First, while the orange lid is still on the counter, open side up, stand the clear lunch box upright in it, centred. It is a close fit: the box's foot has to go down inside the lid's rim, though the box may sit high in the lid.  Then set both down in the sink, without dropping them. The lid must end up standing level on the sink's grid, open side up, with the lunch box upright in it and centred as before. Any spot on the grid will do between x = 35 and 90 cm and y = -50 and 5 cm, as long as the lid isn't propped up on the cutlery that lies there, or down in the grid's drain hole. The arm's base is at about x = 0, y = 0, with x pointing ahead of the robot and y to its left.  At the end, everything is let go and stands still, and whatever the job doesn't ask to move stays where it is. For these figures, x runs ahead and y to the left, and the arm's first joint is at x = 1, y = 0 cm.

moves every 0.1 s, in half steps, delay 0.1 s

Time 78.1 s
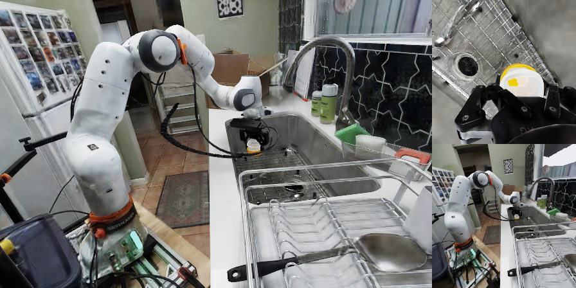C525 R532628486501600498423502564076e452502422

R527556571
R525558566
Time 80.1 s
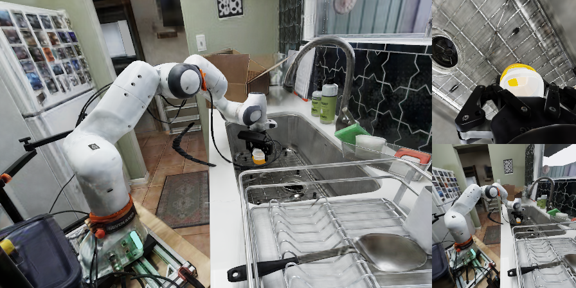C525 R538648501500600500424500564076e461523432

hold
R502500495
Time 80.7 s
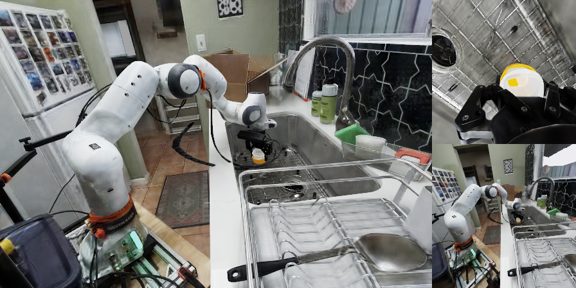C525 R538648501501600500424501565076e460523433

hold
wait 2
R497510499
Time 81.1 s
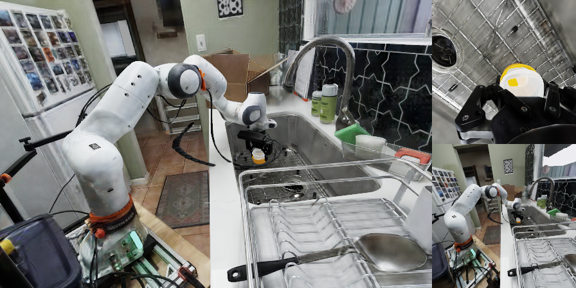C525 R538648501501600499424501565076e460523433

R497520499
R498526501
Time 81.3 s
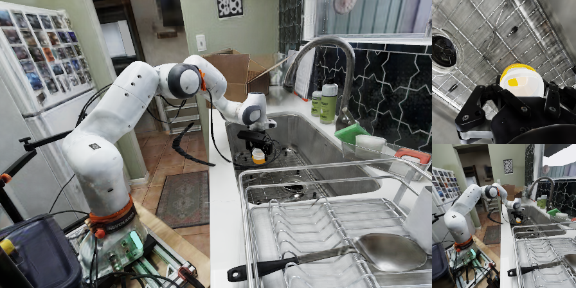C525 R538648500500600499424501565076e460524433

R501528502
R502526504
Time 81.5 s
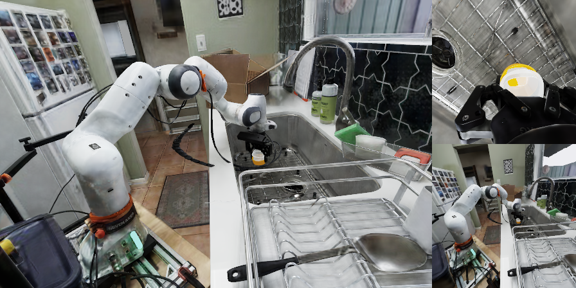C525 R537651500499600498424501565076e461525433

R503524505
R505516506
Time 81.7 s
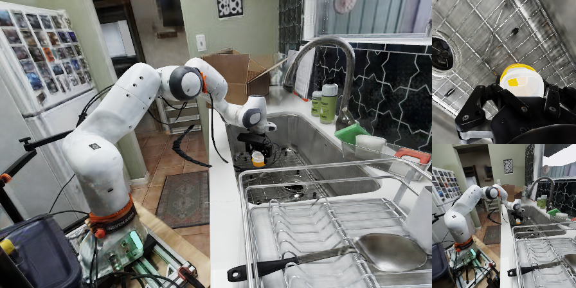C525 R537652500499600498424501565076e461526434

R506516508
R506516508
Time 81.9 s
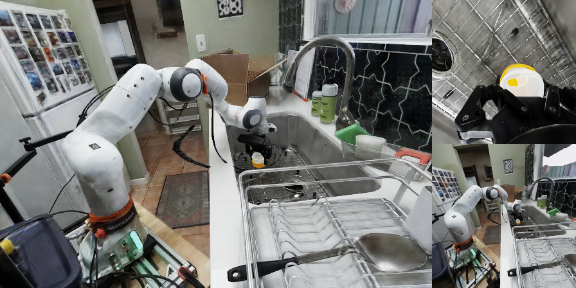C525 R537653500499600498424501565076e461527434

R506514508
R506510508
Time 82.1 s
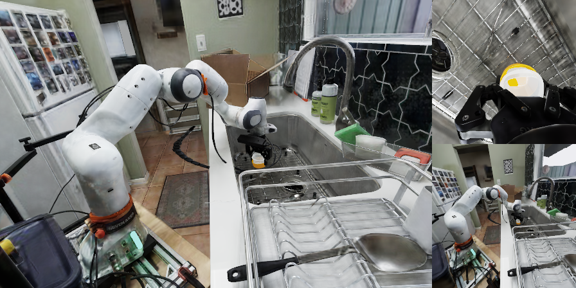C525 R537654500499600498424501565076e461527434

R506506508
R506504508
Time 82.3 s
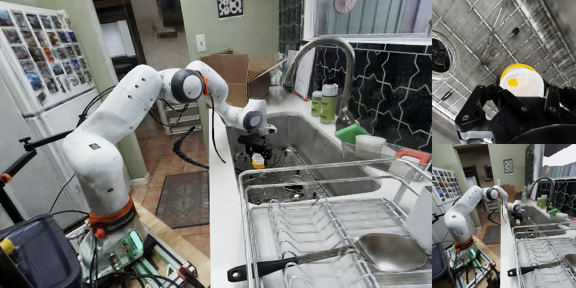C525 R537655500499600498424501565076e462528434

R506502508
R505502506
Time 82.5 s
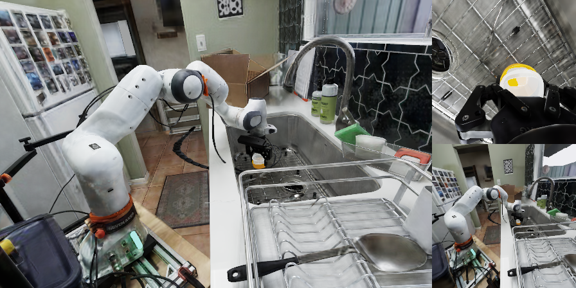C525 R538655500499600498424501565076e462528434

R502502504
hold
